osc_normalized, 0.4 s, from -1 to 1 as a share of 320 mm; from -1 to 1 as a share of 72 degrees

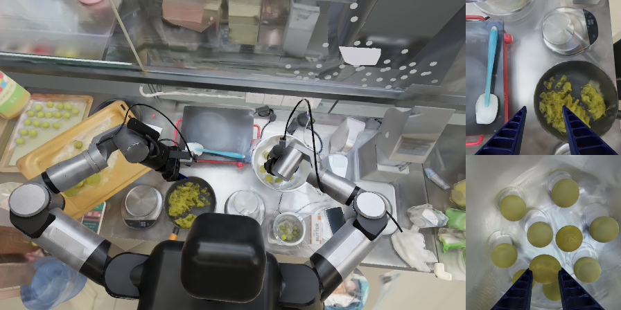R 425 -209 111, 25 -1 -97, 0 -100 1, 31. L 345 144 252, 0 -52 -85, -100 0 0, 47. Camera 73 -32 1195, 35 2 -94, 9 -100 2

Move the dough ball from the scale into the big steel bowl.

[-0.002, -0.003, -0.019, 0.000, 0.000, 0.000, 0.45, 0.000, 0.000, 0.000, 0.000, 0.000, 0.000, 0.08]
